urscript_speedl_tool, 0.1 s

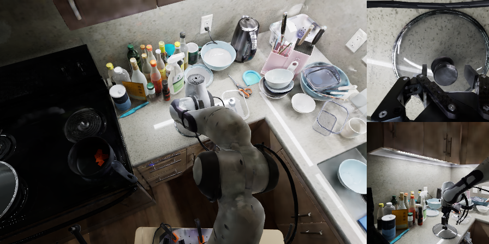R 45 1018 540, 0 100 -2, -82 -1 -58, 61. Camera 1211, 0 89 46, 100 0 0

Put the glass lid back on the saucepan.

speedl(in_tool([0.000, 0.000, 0.000, 0.00, 0.00, 0.00]), a=5)
rq_move(72)
